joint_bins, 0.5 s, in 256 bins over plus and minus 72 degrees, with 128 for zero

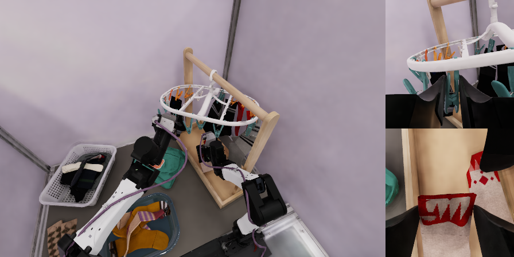R joints -1 86 44 16 0 -1, 429 -318 115, 89 -2 -46, -2 -100 1, 71. L joints -52 115 117 17 -9 16, 410 -155 468, 70 -64 32, -61 -77 -20, 17. Camera -59 -41 916, 63 -26 -73, -38 -92 0

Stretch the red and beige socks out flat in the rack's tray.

131 119 112 161 135 130 196 128 128 128 128 128 128 35
